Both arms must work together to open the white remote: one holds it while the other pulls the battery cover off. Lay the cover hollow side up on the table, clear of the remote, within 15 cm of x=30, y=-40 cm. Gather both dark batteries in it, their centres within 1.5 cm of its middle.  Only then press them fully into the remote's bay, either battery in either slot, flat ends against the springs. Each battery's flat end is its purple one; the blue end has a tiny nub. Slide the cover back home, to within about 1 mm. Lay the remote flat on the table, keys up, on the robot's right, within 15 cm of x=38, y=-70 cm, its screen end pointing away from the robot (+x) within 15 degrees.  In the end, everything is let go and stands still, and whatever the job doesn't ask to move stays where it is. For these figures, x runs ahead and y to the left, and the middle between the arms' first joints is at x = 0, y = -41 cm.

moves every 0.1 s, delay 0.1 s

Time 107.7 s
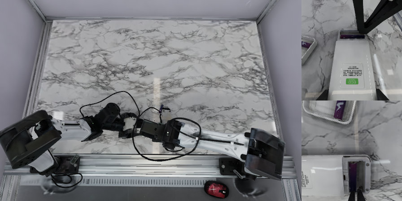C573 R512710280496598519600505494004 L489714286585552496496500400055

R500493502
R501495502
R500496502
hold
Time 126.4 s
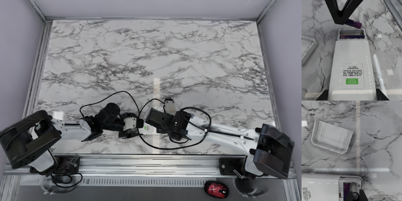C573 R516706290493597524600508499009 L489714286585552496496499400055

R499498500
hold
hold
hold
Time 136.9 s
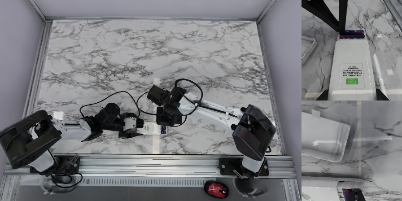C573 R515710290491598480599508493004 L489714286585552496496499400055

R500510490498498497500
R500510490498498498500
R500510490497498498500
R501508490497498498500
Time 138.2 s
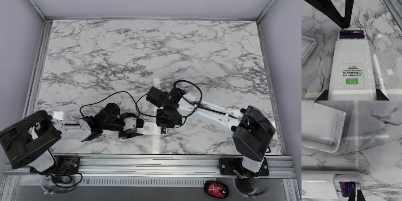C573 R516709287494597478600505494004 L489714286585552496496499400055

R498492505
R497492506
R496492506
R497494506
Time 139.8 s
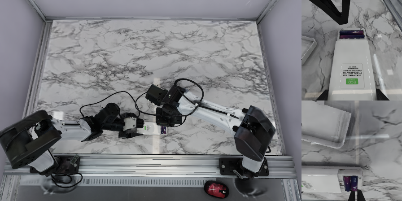C573 R515707288494597478600505495004 L489714286585552496496499400055

R518479511516480511515 L499486499
R529469512522474515515 L499479499499500501490
R538462513527471516524 L501471500495498500490
R538461515530469516514 L504465503492496498490
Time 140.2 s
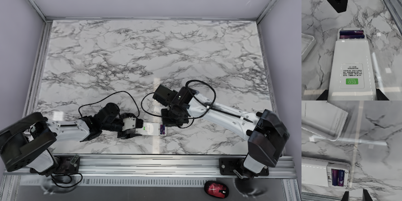C573 R522702289488598485598514512020 L487713285584555496497497400055

R535468516531469513523 L506464506475488498490
R533474515531469511515 L506465506458481499490
R528481513529473508525 L505466509446476500490
R525484512527477507516 L504466512441474500490
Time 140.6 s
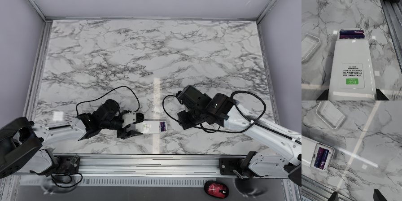C573 R534692290476597504588521542048 L488706286583556493508476403055

R513479516532475508525 L505464513441473499490
R504474521538473509515 L506463512441474499490
R493472524541474509523 L507463512441475499490
R485472525542476508514 L507462512441475500490
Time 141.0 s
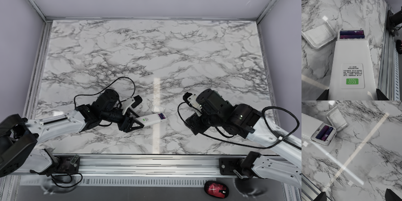C573 R540686292465591521574514566077 L488700290584553488534432435055

R474475525542480507513 L506463514441476501490
R466477524542482507505 L505466513440477502490
R454478520543483507500 L504469513439478503490
R447476520543485508500 L504471513438478504490
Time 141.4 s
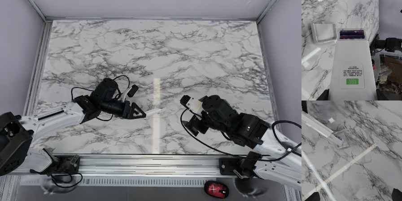C573 R535682297454579540557492581092 L490691295586548484547412488055

R442475518542488508500 L504471513438479504490
R439478517540491508500 L504470513439480504490
R442483513535493507500 L504469514443482503490
R445484510532495507500 L504470515447484503490
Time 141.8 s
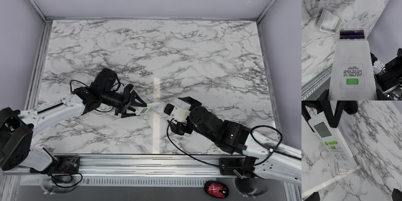C573 R519681300444563554543466584092 L491685301588543480548425545055

R459486506524497506500 L504473513462489501490
R470488503517498506500 L503477511475494499490
R483484503511500507500 L502482506486498498490
R489483503508501507500 L502486503492500497490
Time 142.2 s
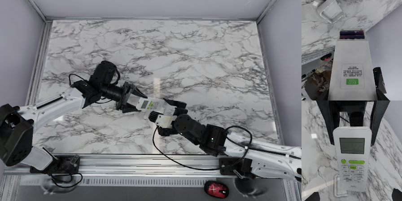C573 R508683300441554560535450579092 L492680305589539478542446573055

R492483502506502507500 L501489502495501497490
R493485501505502507500 L501490501496502496490
R493486501505501507500 L501490501497502496490
R493486501505501507500 L501490502498502496490
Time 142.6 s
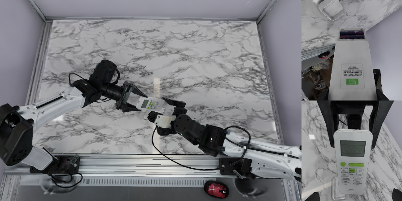C573 R507682301441552561536449578092 L492679305589539477541450576055

R494488501504501506500 L501490502499502496490
R497492501503501504500 L501492502500501497490
R499496501 L501495501
hold
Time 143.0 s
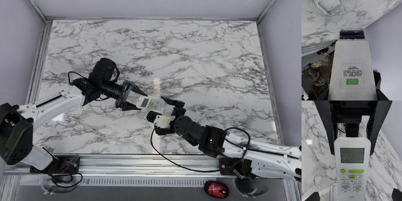C573 R506678301438546564539448576092 L492677306590536475541451577055

R501502499
R502504498
R502504498
R502504499
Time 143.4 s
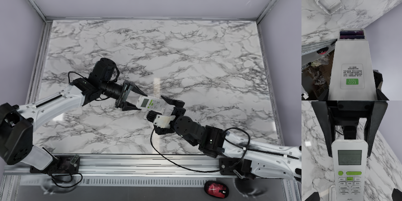C573 R505678301438545564540447575092 L492677306590535475541451577055

R501502499
hold
hold
hold
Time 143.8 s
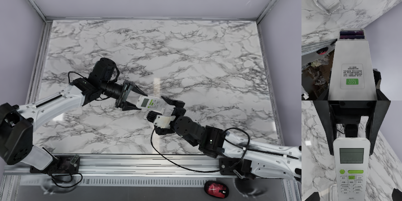C573 R506678301439546564540447575092 L492677306590535475540450577055

R498502501
R495504503499500501500
R489506507498501501500
R484508511
R485504511499501503500
R483494513500501506500
R481485514501501508500
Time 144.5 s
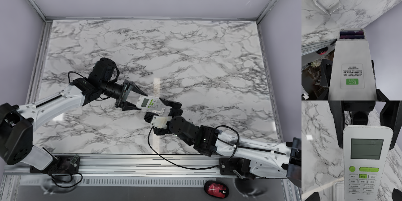C573 R504686302441551563537447576092 L492677306590535475540450577055

R481483514501501508500
R482485514500501507500
R485487514500501507500
R487488514500501507500
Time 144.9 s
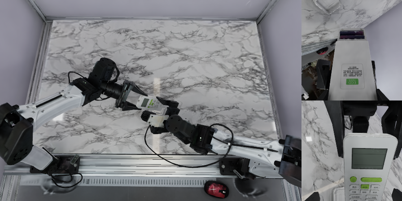C573 R501686303441549564537447576092 L492677306590535475540450577055

R487488514500501506500
R486488515500501506500
R487486513500501506500
R488486512500501506500
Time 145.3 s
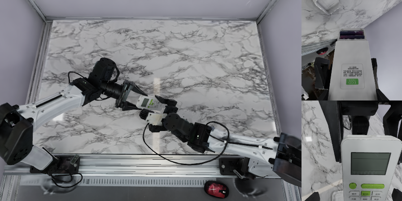C573 R500687305441550564538447576092 L492677306590535475540450577055

R490487511500501506500
R490486510500500506500
R491486510500500506500
R492485509500500506500
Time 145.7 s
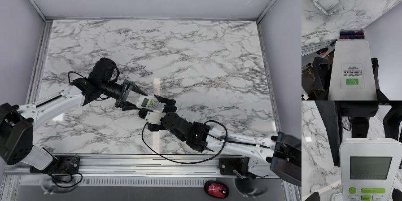C573 R499687306441550564538448576092 L492677306590535476540450577055

R491485509501501506500
R491485509501501506492
R492487508501501505492
R496491505500500504484
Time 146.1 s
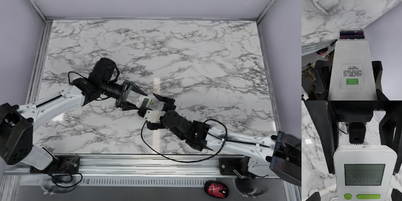C573 R498685307440547564540448576087 L492677306590535476540450577055

R499497502499500502484
R500501500499500500484
R500501499499500500484
R500501499500500500484
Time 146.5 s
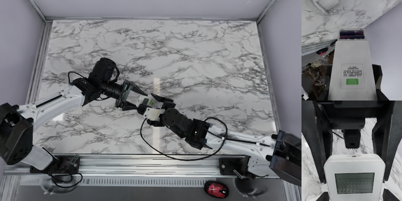C573 R497684308439546564541449575066 L492677306590535476540450577055

R500501499500500499484
R500501499500500499484
R500501499500500499484
R500501499500500499492
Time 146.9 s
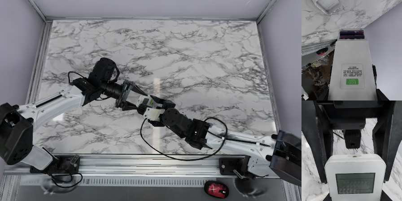C573 R497684308438546564541450576054 L492677306590535476540450577055

R500501499500500499492
R501501500500500499492
hold
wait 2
L500500499500500500532
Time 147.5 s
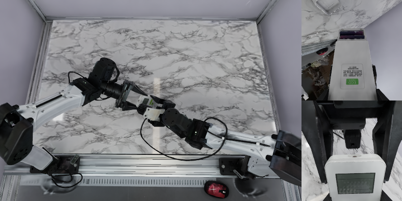C573 R497684308438546564541450576054 L492677306590535476540450577055

L500500499500500500532
L500500499500500500526
hold
R499497500
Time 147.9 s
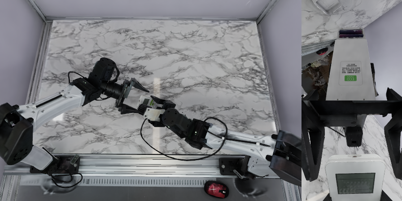C573 R497685308439547564541449576054 L492677306590535476540450577085

R499497500
R499497501
R500497500 L497501499500501500500
R501496499 L494502499
R503495497 L488503502499502500500
R505493496 L483505504
R508494494500501501490 L477506507499502501500
R510494492499501500490 L475507508
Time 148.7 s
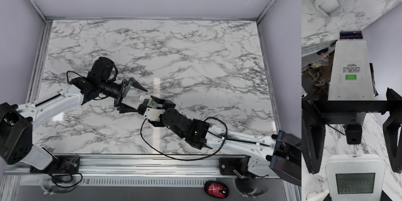C573 R497684308439547564541449576054 L490677308590536476540450577085

R516501492493503499490 L474508507504503505500
R521509492487505498490 L473511505508503509500
R532521502474514497490 L473511502519504518494
R540528512463521497490 L472512499530503525494
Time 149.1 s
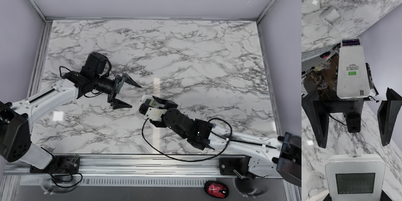C573 R500684307441551563542453578054 L484678312589540478542446573085

R545526525456530498490 L475507498540504530487
R546523531453537499490 L477499497548505532491
R542528526453541498490 L487495497552507533487
R540537518452543496490 L491499500553507533492
